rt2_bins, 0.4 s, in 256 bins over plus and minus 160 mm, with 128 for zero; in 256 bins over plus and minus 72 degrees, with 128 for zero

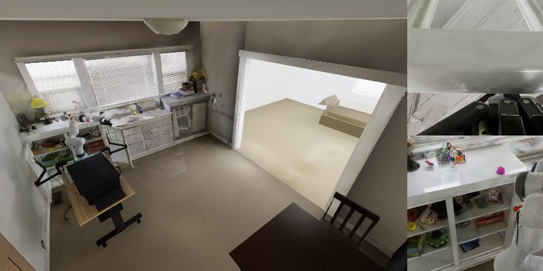R 401 -621 267, 19 -29 -94, 84 54 0, 0. Camera -2837 270 1842, 61 -60 -51, -70 -71 0

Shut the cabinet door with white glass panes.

0 108 187 128 130 130 132 255
